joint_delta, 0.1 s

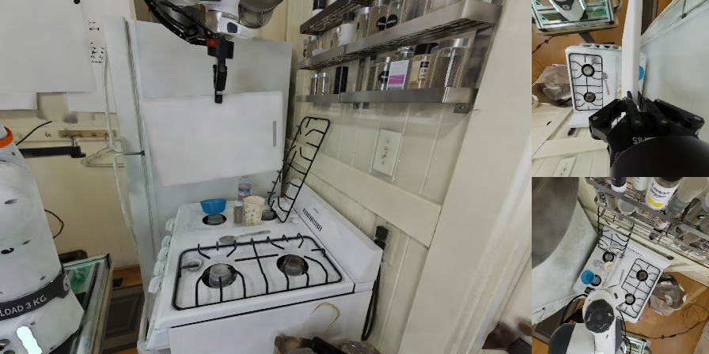R joints 20 -10 -2 -97 9 88 28, 458 196 471, -2 15 -99, 17 97 14, 15. Camera 251 -533 467, 45 84 -32, 89 -46 5

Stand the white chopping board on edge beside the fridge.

R532627543660511463597486
